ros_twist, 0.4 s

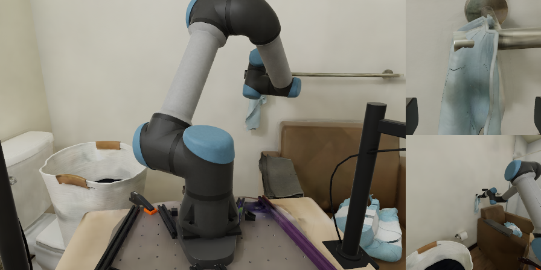R 768 -362 263, 85 -31 -42, -35 -94 0, 85. Camera -628 93 450, 94 -12 -31, -12 -99 0

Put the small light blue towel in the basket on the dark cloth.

twist: {linear: {x: 0.074, y: -0.026, z: -0.037}, angular: {x: 0.00, y: 0.00, z: 0.00}}
gripper: {position: 0.085}
